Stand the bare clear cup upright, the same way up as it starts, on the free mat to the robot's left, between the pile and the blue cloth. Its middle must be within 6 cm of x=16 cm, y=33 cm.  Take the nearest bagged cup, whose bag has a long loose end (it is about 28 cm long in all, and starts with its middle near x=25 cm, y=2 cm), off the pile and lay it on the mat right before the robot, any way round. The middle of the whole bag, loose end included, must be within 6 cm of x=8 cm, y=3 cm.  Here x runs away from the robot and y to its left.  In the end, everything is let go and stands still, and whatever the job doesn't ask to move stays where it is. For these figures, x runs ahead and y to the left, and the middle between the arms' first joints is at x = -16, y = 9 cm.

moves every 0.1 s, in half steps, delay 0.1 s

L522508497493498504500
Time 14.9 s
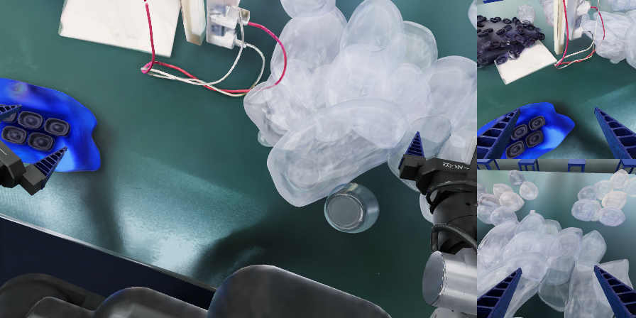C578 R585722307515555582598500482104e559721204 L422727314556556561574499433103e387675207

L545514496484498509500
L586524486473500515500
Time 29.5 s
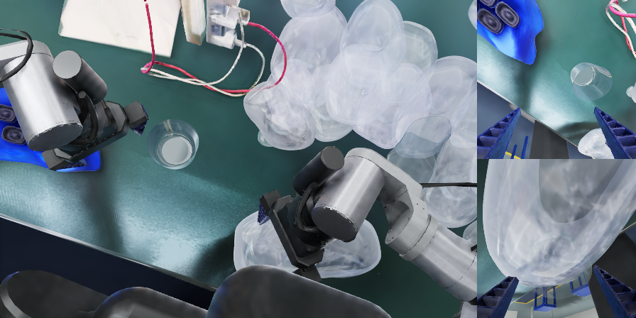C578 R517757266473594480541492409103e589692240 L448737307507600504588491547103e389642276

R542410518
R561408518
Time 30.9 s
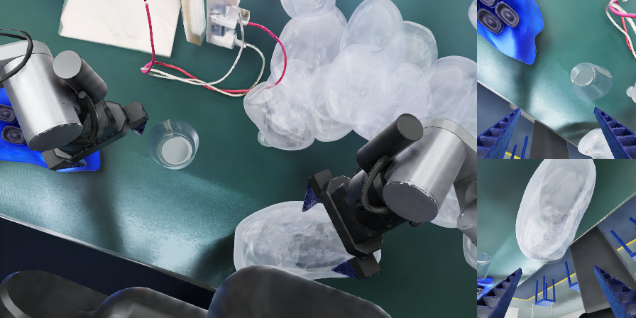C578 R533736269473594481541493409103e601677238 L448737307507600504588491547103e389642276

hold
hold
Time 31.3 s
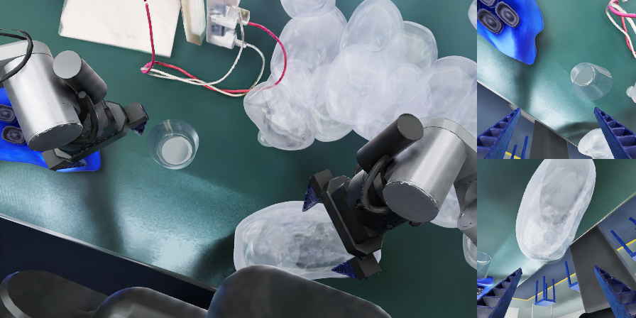C578 R533736269473594481541493409103e601677238 L448737307507600504588491547103e389642276

hold
hold
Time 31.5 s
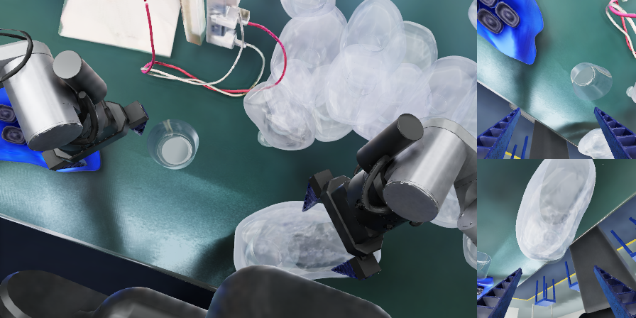C578 R533736269473594481541493409103e601677238 L448737307507600504588491547103e389642276

done
